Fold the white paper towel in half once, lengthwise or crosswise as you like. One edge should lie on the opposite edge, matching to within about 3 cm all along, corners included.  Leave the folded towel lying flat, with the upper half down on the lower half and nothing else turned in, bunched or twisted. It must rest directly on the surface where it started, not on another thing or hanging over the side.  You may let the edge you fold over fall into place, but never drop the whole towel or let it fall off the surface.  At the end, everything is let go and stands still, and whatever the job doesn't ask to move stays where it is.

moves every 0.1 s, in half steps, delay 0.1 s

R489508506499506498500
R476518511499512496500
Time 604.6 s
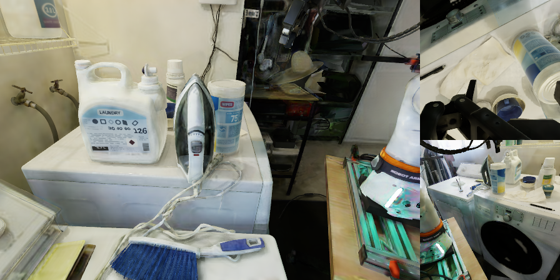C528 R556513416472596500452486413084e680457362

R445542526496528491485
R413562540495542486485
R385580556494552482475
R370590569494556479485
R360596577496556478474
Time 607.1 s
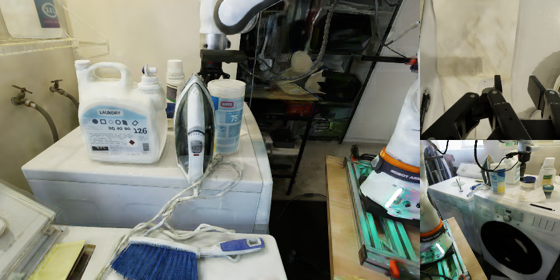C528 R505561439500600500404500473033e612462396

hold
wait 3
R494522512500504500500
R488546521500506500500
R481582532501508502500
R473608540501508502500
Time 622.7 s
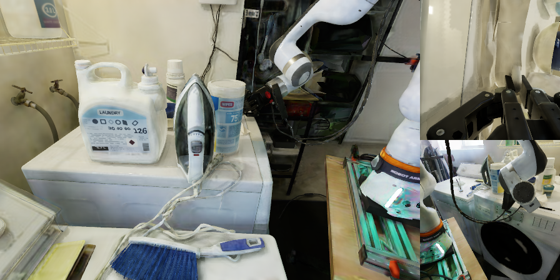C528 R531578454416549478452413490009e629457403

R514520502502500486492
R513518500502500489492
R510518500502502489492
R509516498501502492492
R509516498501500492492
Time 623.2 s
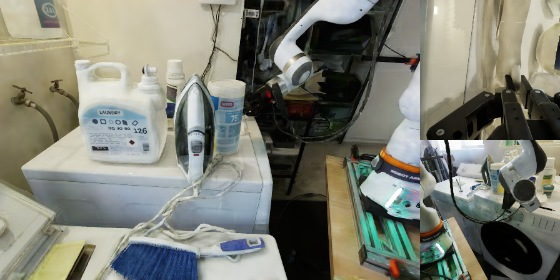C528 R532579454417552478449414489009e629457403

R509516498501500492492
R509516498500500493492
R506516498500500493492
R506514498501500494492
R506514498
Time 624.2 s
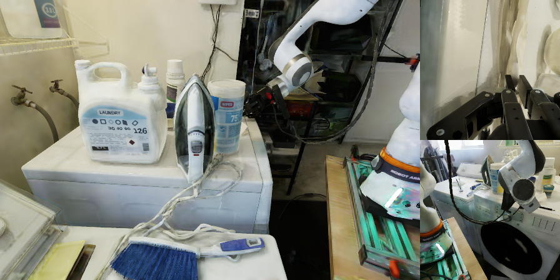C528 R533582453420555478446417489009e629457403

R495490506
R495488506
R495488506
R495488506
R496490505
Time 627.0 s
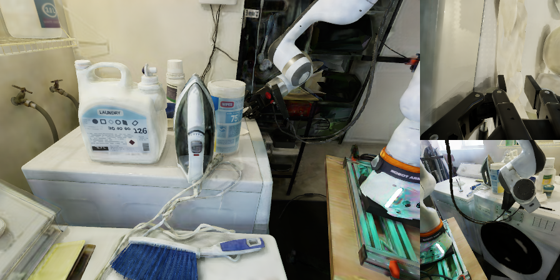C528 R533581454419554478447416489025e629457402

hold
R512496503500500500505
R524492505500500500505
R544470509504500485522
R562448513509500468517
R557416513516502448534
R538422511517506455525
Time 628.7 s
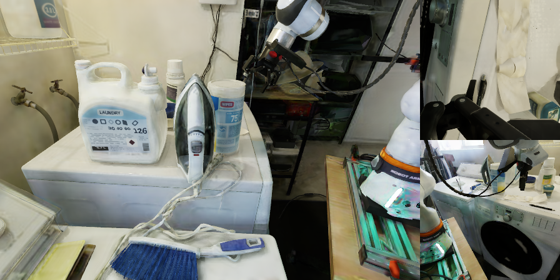C528 R545554455459591491412458480084e643450376

R486498511
R486498511
R484498509
R486500508
R489502506
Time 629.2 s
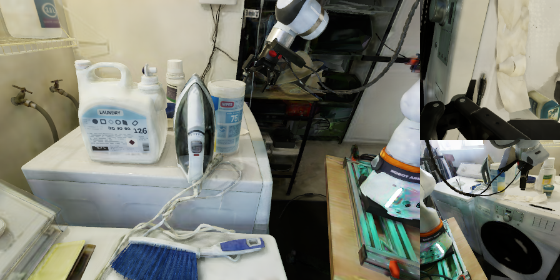C528 R544553456459591491412458480084e642450377

R494502505
hold
hold
hold
hold
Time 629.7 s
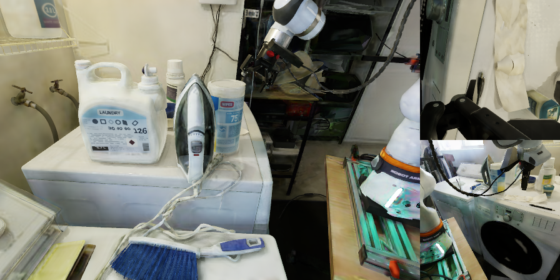C528 R544553457459591490412458480084e641451378

hold
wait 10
R503502498
R503502498
R503504498
R503504498
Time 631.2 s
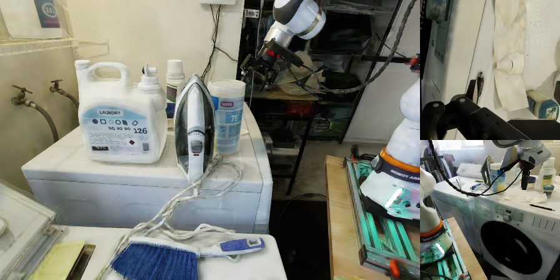C528 R544553457459591490412458480084e641451378

R502502499
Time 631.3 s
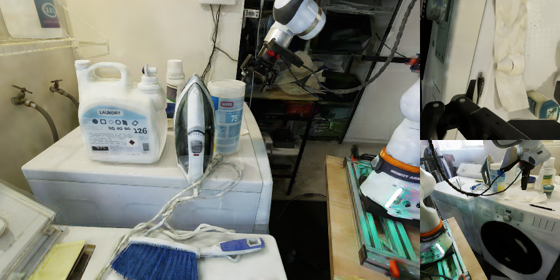C528 R544553457459591490412458480084e641451378

done
